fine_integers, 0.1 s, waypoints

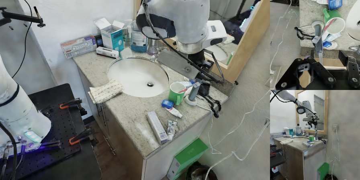R 641 -214 223, 48 10 -87, -21 98 0, 64. Camera 196 -518 590, 36 62 -70, 86 -50 1
64142,-21424,22250,-2814,26113,718,6437

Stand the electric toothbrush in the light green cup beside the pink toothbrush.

65348,-21770,22093,-3052,25981,800,6464
